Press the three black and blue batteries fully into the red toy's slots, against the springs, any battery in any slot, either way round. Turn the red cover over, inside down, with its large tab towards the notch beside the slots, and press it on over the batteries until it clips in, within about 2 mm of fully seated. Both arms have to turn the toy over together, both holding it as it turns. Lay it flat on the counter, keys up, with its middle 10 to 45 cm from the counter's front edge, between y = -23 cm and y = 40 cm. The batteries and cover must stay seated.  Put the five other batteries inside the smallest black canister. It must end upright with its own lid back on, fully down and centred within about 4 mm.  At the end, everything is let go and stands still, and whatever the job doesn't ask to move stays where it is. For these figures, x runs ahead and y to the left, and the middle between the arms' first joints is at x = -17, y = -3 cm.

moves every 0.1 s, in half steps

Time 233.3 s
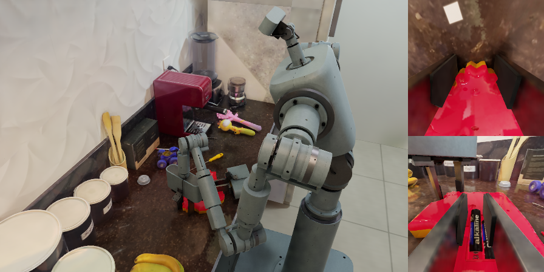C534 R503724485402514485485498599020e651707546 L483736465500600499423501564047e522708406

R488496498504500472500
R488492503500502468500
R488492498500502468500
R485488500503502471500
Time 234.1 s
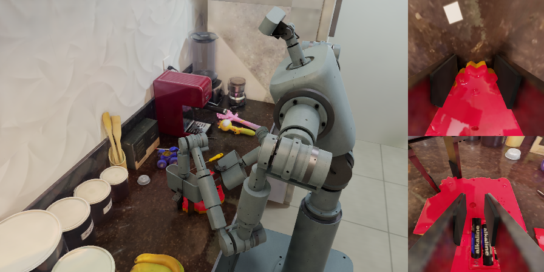C534 R499722485421560489486499599023e634706534 L483736465500600499423501564047e522708406

R485486495503502471500
R490490496500500485500e450494484
R496492495e476506510
hold
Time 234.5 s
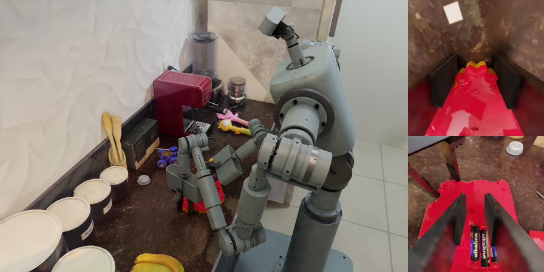C534 R497720485426567490486500599023e625705530 L483736465500600499423501564047e522708406

hold
hold
R499500498500500500477
R500500500500500500477
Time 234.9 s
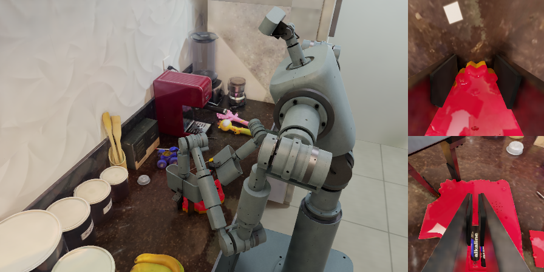C534 R497720485426567490486500599006e625705530 L483736465500600499423501564047e522708406

R500500500500500500494
hold
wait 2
R504508500
R507514501
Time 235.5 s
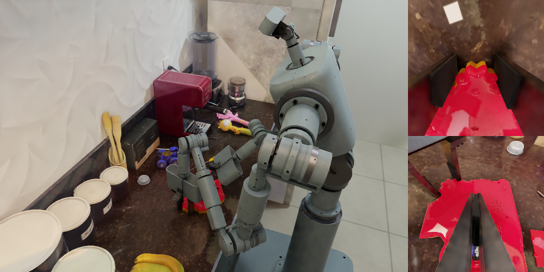C534 R497721484426567490486500599000e625705530 L483736465500600499423501564047e522708406

R508516503e490516534
R510512503e484518539
R508508503
R509506501
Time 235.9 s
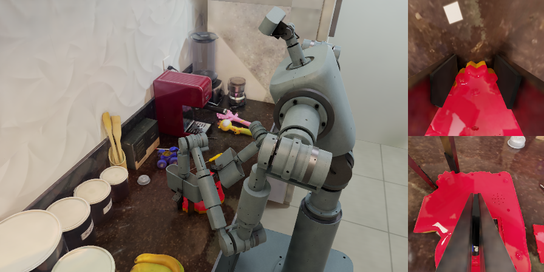C534 R499724485427567490486500599000e624707536 L483736465500600499423501564047e522708406

R510502503e490508523
R509502501e485510528
R505500502
R505502502
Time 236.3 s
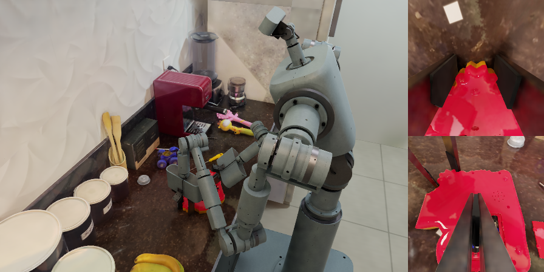C534 R501724485426567490486500599000e623709540 L484736465500600499423501564047e522708406

R507502501
R505504502e488508522
R503508501e481508527
R501506502
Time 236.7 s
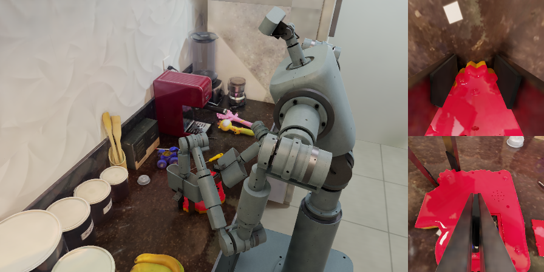C534 R502724485426566489486500599000e621710543 L484736466501600499424501564047e522708406

R500506500
R500508500
R502506499e487504516
R500506500e482504520
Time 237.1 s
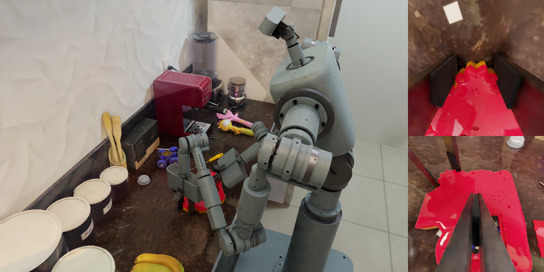C534 R501724485425566489486501599000e620710545 L484736466500600499424501564047e522708406

R499506503
R501508502
R501506502
R503506501
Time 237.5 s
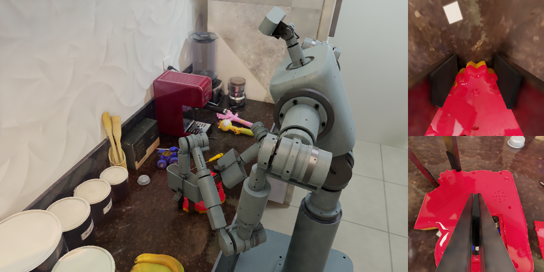C534 R501724485425565489486501599000e619710546 L484736466500600499424501564047e522708406

R502508499
R500508500e490502513
R500500500
R500500500
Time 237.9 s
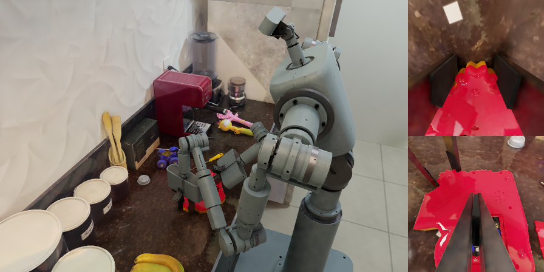C534 R501725485425565489486501599000e618710547 L484736466500600499424501564047e522708406

R502504499
hold
R503502501501502497500
R505500502500502496500
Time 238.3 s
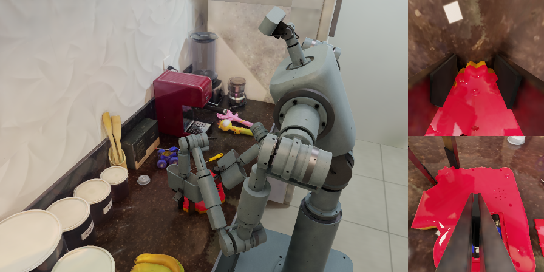C534 R502726485426567490487500599000e618710546 L484736466501600500423501564047e522708406

R507500501
R504500500
R504500500
hold
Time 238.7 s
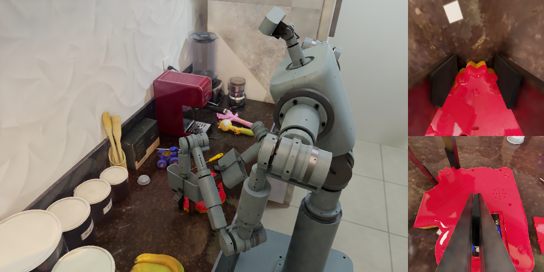C534 R502725485426567490487501599000e618710546 L484736466501600500423501564047e522708406

R503502501e490502508
R505502502e491502510
R504502500
R504502500
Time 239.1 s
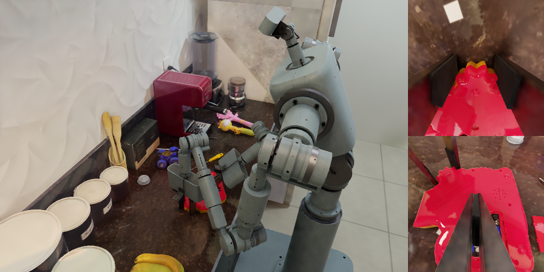C534 R503725486426567490487501599000e617711548 L485736466501600500424501565047e522708407

R505502502
R504504500
R502504499
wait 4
R502504499501502497500
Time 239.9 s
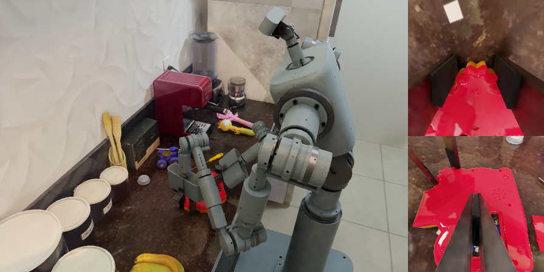C534 R503725486426567490487500599000e618711548 L485736466501600500424501565047e522708407

R503506501
R502504499
R502506499
R503508501
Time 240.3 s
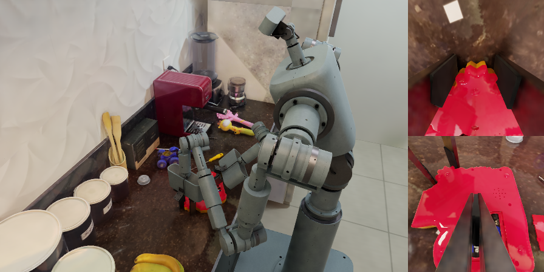C534 R503726486426567491488500599000e617711547 L485736466502600500424501565047e522708407

R503508501
R503506501
R503508501
R502506499
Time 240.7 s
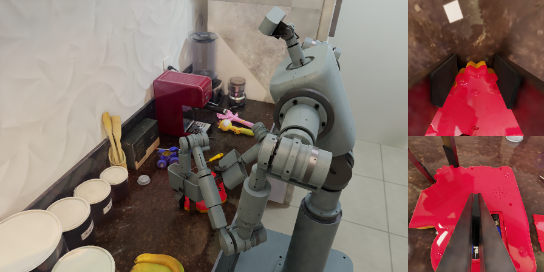C534 R503726486426567491488500599000e618711548 L485736466502600500424501565047e522708407

R502506499
R503508501
R503508501
R502508499
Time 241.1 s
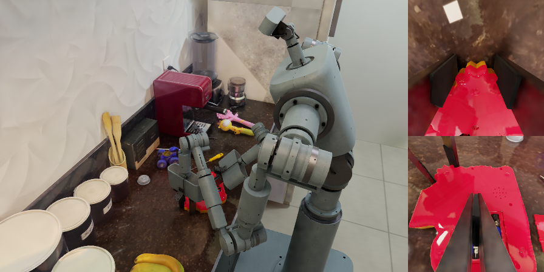C534 R503726486426567491488501599000e618711548 L485736466501600500425501566047e522708407

R502508499
R500500500
hold
hold
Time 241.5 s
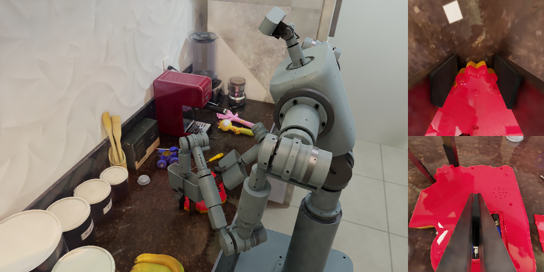C534 R503726486426567491488501599000e618711548 L485736466501600500425501566047e522708407

R500502500
R498500501
R500498500
R500498500
R498498501
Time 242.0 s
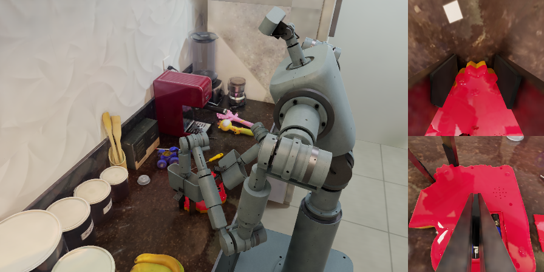C534 R503726486427568491488500599000e617711547 L485736466501600500424501565047e522708407

hold
hold
R496500500
R491500499
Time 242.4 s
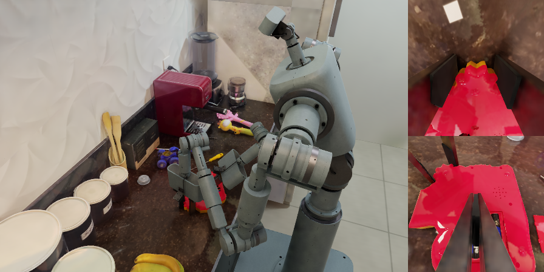C534 R502726486427568491488500599000e616710547 L485736466501600500424501564047e522708407

R488498498
R488496498
R488494498
R487494499
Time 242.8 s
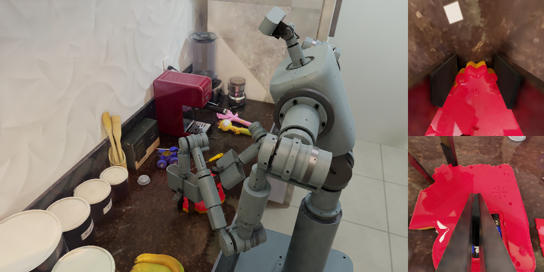C534 R501726485428569491488500599000e614710546 L484736465500600499423501563047e522708406

R487494499e480500508
R488494498e478500509
R491494499
R494496500
